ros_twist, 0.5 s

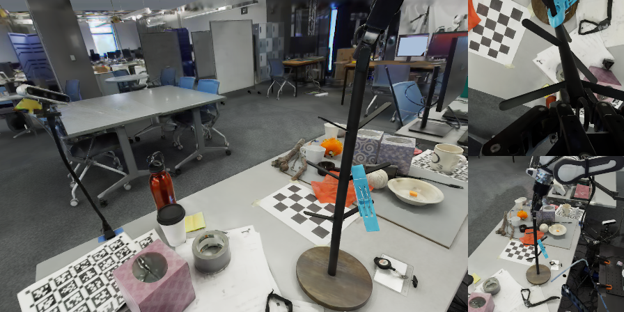R 616 64 515, 27 14 -95, -39 92 2, 20. Camera 445 470 541, 71 -56 -44, -64 -76 -7

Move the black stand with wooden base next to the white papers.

twist: {linear: {x: 0.000, y: 0.000, z: 0.000}, angular: {x: -0.01, y: 0.00, z: -0.01}}
gripper: {position: 0.000}
